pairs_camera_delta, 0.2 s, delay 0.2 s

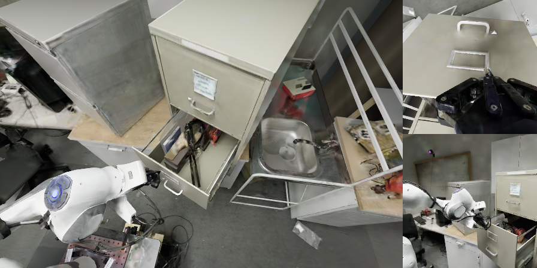R -167 151 671, 36 9 93, -85 -39 36, 0. Camera 1042, 0 -51 -86

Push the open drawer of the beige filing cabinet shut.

position x=+14 y=-17 z=+7 rotation rx=+0.5 ry=+0.3 rz=+0.0
